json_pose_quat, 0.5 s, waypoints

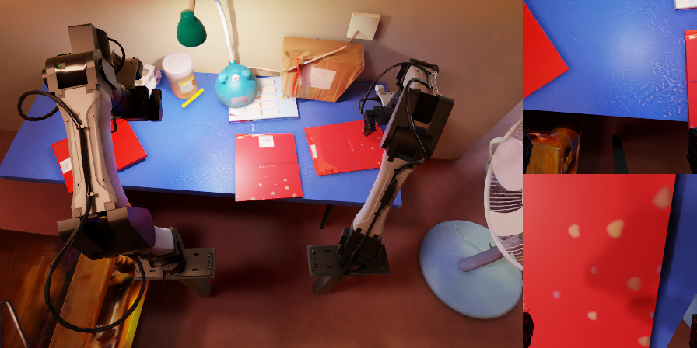R 388 -382 53, 1 9 -100, 10 -99 -9, 94. L 273 271 309, 43 -2 -90, -1 -100 2, 94. Camera -197 2 884, 47 -1 -88, -2 -100 0
{"right": {"position": [0.388, -0.382, 0.053], "rotation": [0.047, -0.998, -0.051, -0.006], "gripper": 0.094}, "left": {"position": [0.273, 0.271, 0.309], "rotation": [0.011, 0.975, -0.003, 0.222], "gripper": 0.094}}

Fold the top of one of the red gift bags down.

{"right": {"position": [0.381, -0.381, 0.052], "rotation": [0.053, -0.997, -0.050, 0.008]}}
